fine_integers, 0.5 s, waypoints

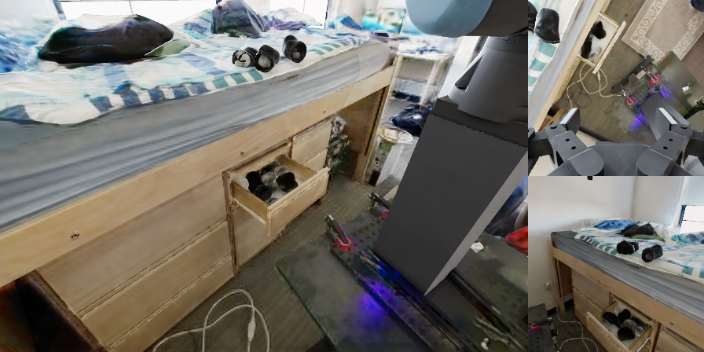R 390 -5 285, -5 1 -100, -70 -71 2, 85. Camera -133 539 168, 68 -44 -59, -53 -84 2
38993,-485,28475,28996,-11910,-737,8495

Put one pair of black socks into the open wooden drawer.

56735,1215,16078,27585,-14898,-285,8495
